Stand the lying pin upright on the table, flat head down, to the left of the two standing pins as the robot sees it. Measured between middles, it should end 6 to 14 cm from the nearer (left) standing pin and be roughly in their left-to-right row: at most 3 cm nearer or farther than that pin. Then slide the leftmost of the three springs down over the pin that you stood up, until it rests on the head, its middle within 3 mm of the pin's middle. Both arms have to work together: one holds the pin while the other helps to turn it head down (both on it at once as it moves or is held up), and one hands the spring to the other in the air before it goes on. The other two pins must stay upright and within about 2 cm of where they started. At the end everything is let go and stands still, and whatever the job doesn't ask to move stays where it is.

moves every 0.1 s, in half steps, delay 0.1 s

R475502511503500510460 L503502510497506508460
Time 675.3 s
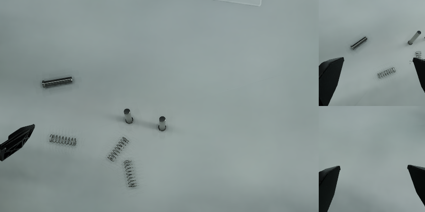C572 R575632269482559579598504520082e568627205 L442638294546560565584494446082e427634234

R452502522504498518460 L506504519494514515460
R429504529505498524463 L510506529492520521462
R423508529503498526483 L512512533491522523481
R432510522501498524494 L511512529492518519493
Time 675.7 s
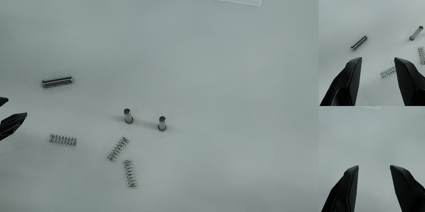C572 R566633274476553581597515519032e566631210 L443639297546568558579500438032e425630238

R426504523503494526500 L510516531490518519500
R423500527507494527500 L510520535490520521500
R426500525507494525500 L510516533492518521500
R426502525505494524500 L510524533492518519500
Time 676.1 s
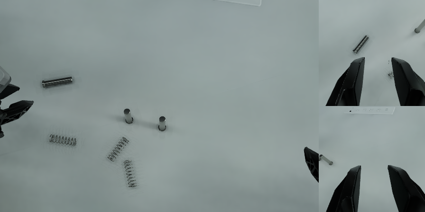C572 R555634278469547582594527521032e564634214 L445641302543575550572505430031e424626243

R423502529505494526500e475522511 L510526537490518521500
R428502525505492524500e482516500 L508522533492516519500e502470534
R429500527507494523500 L506526534492518521500e506470536
R421498532507496527500 L510530533490520521500
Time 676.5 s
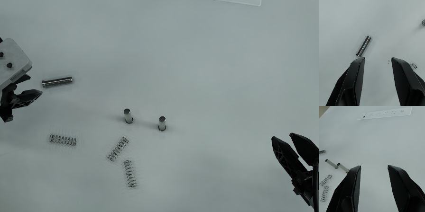C572 R544635283461540583589539523032e559638216 L447646308539582541563509423031e425621250

R427498529507496523500 L510526533492518519500
R427498529507494523500e468518506 L504532532493518523500
R425500531509496523500e462518505 L502534534493518525500
R429498529509496521500 L504528532494518521500
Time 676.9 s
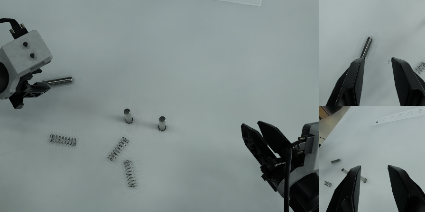C572 R531636289454530584581553525032e551643219 L450652314533589531550512414031e428619257

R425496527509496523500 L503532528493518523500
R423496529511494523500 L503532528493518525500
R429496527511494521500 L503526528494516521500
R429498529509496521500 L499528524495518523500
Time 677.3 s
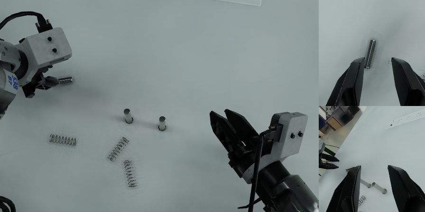C572 R521636293451520585573563528032e543646220 L451657318525594524540512409031e433618263

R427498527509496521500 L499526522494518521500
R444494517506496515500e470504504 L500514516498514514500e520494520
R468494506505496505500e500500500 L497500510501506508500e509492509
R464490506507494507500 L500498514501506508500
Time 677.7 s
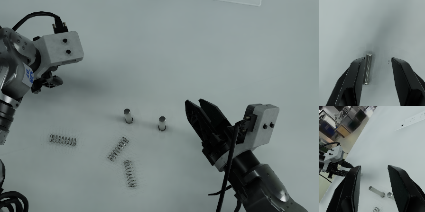C572 R512637297449514585567569529032e536647221 L451663320517597517530512405031e437618267

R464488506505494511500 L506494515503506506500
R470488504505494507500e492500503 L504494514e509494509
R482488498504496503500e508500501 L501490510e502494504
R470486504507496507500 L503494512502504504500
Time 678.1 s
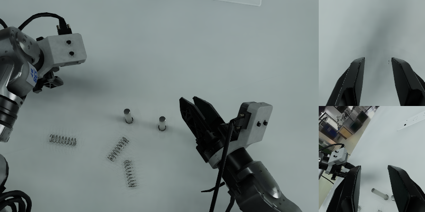C572 R510638299449512585565571529032e536647220 L451665320514598516527511404031e438618268

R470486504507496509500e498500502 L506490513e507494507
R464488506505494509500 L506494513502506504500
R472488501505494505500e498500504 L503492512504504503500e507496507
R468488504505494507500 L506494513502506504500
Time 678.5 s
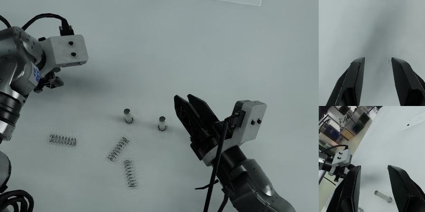C572 R507638300448509585562573530032e537647221 L451666320512598514524511404031e440618269

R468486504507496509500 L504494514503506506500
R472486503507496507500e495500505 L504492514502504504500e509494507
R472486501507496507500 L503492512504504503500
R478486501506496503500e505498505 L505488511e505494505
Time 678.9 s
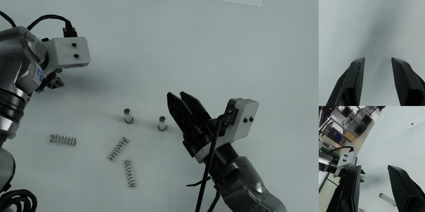C572 R505638301448507585560574530032e536647221 L450667321509599513522510403031e441618269

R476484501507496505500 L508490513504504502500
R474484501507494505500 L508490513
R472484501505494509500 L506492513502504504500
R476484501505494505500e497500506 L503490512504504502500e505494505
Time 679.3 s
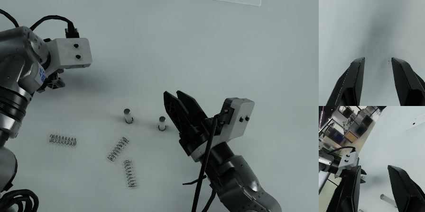C572 R503638302448505585558575531032e536647221 L451668321508599512521510403031e441618270

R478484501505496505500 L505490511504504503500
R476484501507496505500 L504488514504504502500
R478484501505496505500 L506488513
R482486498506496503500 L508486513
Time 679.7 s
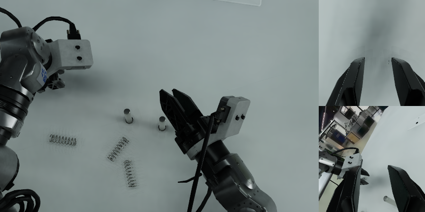C572 R502639302448504585557576531032e536647222 L450669321506599511518510402031e442618270

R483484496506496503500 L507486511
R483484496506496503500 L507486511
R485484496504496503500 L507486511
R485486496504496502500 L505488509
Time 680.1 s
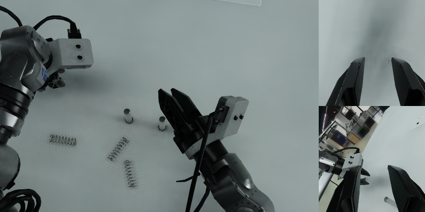C572 R501638302448503585556576532032e535647222 L451668321507599512518510402031e442618270

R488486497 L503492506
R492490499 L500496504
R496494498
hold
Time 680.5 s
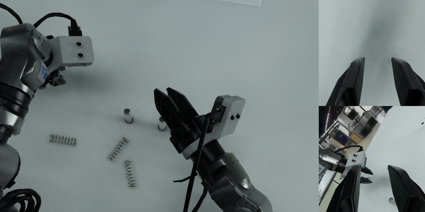C572 R500637302446501584555576534032e535647222 L451667322507599513518511402031e442618271

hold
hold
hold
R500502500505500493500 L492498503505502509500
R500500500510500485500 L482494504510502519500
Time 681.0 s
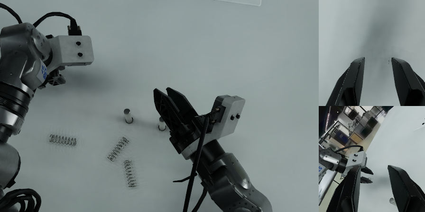C572 R499636302446501584556576535032e535647222 L451667323506599514518513402031e442617270

R500500500515500476500 L455490509516504530500
R502498502519500472500 L431490512516504536500
R500496502516500478500 L441492509511504527500
R502496502514500482500 L447498508511504523500
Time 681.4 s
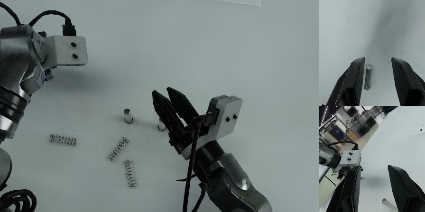C572 R500637302446502584565565540032e537647222 L444665325491597523513524404031e440617269

R500496500512500484500 L450502506509504521500
R502496500512500484500 L448502506509504521500
R502496500510500487500 L454500505506502519500
R502496502509500489500 L464502502504502514500
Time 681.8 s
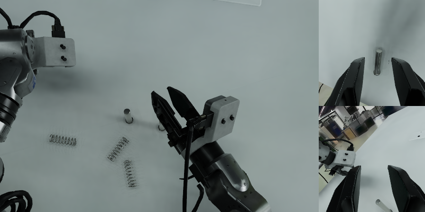C572 R499637302446502584571555545032e538646223 L436664327480593530506532405031e438616268

R502496502509500489500 L470508500504500514500
R502496502509500489500 L474514499506500513500
R502498502509500491500 L478516499506500513500
R502496502507500491500 L482512500506502513500
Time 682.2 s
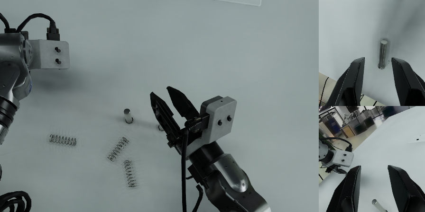C572 R499637302446502584573550547032e539646223 L432665328475591533503535406031e437617268

R502498502507500491500 L484512500503502512500
R504500502505500491500 L484512498503500512500
R504498502507502491500 L482514498503500512500
R504498502505502493500 L483512496501500510500
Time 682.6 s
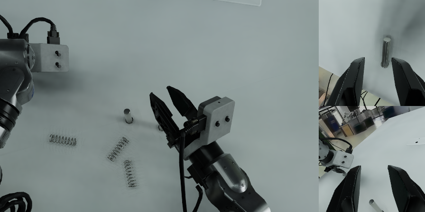C572 R499637302445502584575545548032e540646223 L430666329470588537499539408031e437618267

R502496502 L491508495
R504498502 L491506495
R504498502 L493506493
R504498502 L493506493
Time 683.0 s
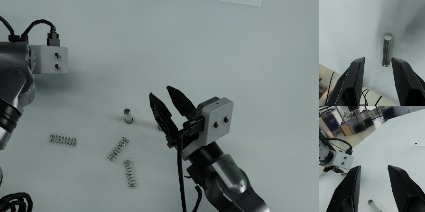C572 R499637302445502584576542549032e540646223 L429666329468587538498539408031e437618267

R504498502 L493506495
R502498502 L494504497
L494502497
hold
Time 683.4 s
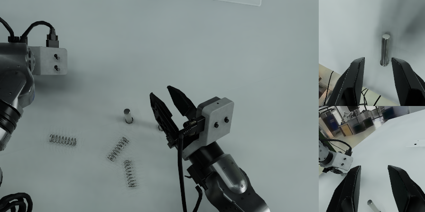C572 R499637302446502584577542549032e541646223 L429667328467587537498539408031e437618267

hold
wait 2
L500510500497498494490
L500520502493496491490
L500526502490494487494
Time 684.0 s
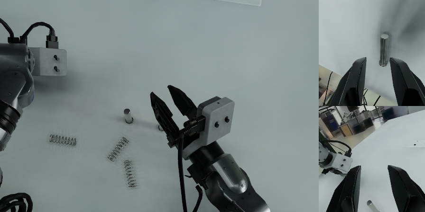C572 R499637302446502584577542549032e541646223 L428668328468588536498537407025e438619267

L503524506493496489500
L499520506495496491500
L501518506497498492500
L500512504497498494500
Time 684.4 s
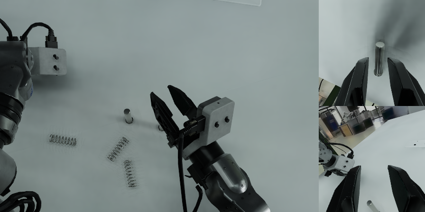C572 R499637302446502584577542549032e541646223 L428672328471591531503533406022e441620269

L502510504
L503510506
L503512506
L503510506
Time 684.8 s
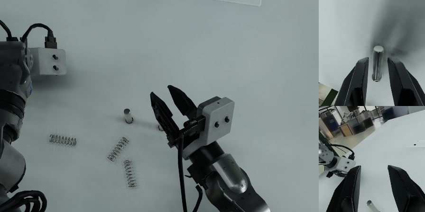C572 R499637302446502584577542549032e541646223 L427675329473592530504532405022e444620271

L502504504502502498478
L502500504502502500478
L504498503502502500489
L504500502500500500489
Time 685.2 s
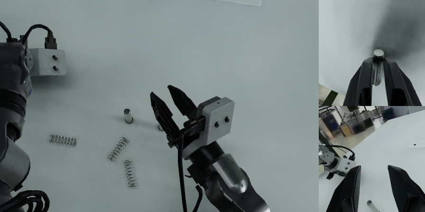C572 R499637302446502584577542549032e541646223 L427676329473591530504533406012e445620271

L504500502500500498489
hold
L504498503
L504498503
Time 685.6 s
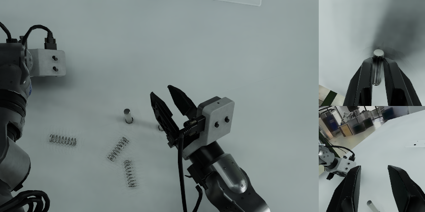C572 R499637302446502584577542549032e541646223 L427676329473592530504532405012e445620271

hold
hold
hold
L506470501
R500500500500500502500 L512440501
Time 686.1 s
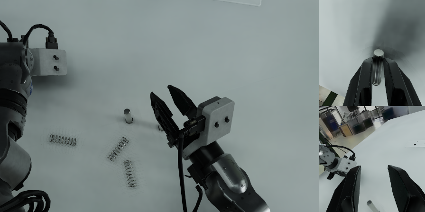C572 R499637302446502584577542549032e541646223 L428675329474592530504532405012e445620271

L510448501
L528454495497498488490
R500502500498498502500 L542448495495496474490
L538444497497496474490
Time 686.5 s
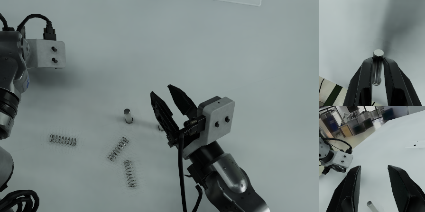C572 R500636302446501584577542549032e540646223 L430666329476593529505531405012e441617270

L548448496496496470490
R498500498498500502500 L554448494496496470490
L554448494498496470490
R500500498498500502500 L560450493496496470490
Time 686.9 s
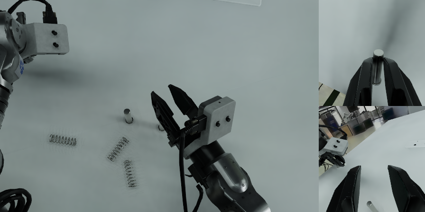C572 R500637302446501584576543548032e540646223 L438657328490596526512527405012e439612270

L568450492496496468490
R500500500498500502500 L570450492496494468490
L573454489496496468490
R502500500498500502500 L577454489496496468490
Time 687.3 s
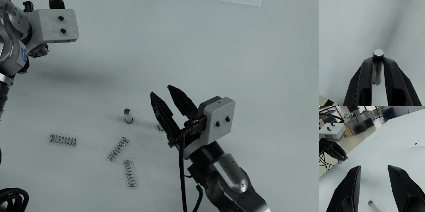C572 R499637302446501584576544548032e540646223 L448649327506597524519522404012e439610271

L579456489496496468490
R500500500498500502500 L581458488496496468490
L581458486496494468490
R500500500498500502500 L581460486496496468490e511480507
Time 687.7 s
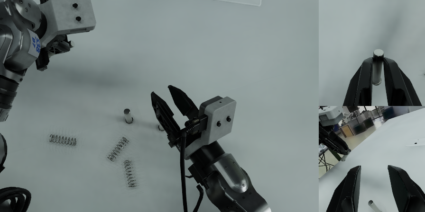C572 R500637302446501584575545548032e540646223 L461642325521595521525516404012e441608272

L581460484496496466490e509480507
R500500500498500502500 L580466480494496466490
L576474479494496468490
R500498500498500504500 L580468478496496466490
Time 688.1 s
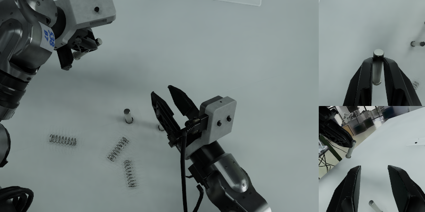C572 R500637302446502584575546548032e540646223 L476636321539590519530507405012e444606274

L580466478498496464490
L568472480496496468490
L556478479496496470490
L548480480497496472490
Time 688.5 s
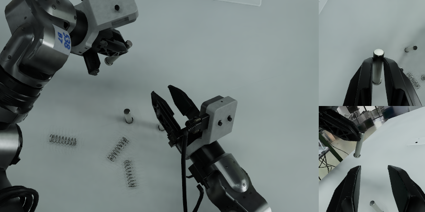C572 R500636302446501584574547547032e540646223 L487632318552583518533500406012e446607275

R500500500498500502500 L544482479497496472490e502514500
L536482484497496476490e502510500
L528486483497498478490
L524490485498498480490
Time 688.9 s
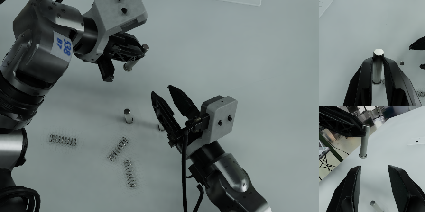C572 R500636302446501584574548547032e540646223 L494629315563575518535493407012e447610274

L520490485498500482490
L517490488500500484490
L515492490500498486490
R500500500498500502500 L515492490498498486490
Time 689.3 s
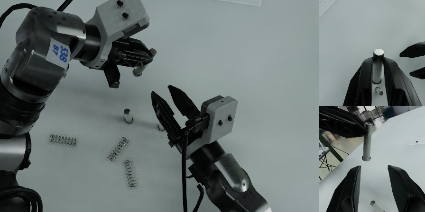C572 R500636302446501584574548547032e540646223 L497629313569570518535489407012e447613274

L515490490498498486490
L509492491499500490490
L505494493501500492490
L504494498
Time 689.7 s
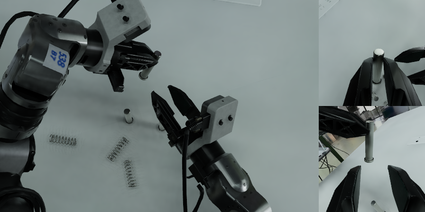C572 R500636302446501584574549547032e540646223 L498628312572567518536487408012e448615274

L502496500
L502496500
L502496500
hold
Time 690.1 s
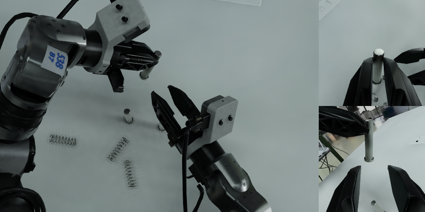C572 R500636302446501584574549547032e540646223 L498628312572566519536487408012e447616274

hold
hold
hold
R488498516
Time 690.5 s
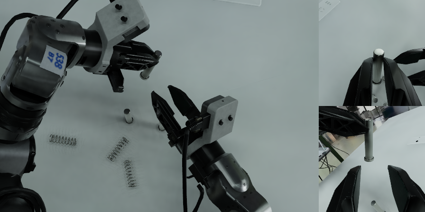C572 R500636302446501584574549547032e539646223 L498628312573566519536487408012e447616274

R479496527
R474496531
R479502527
R486502518
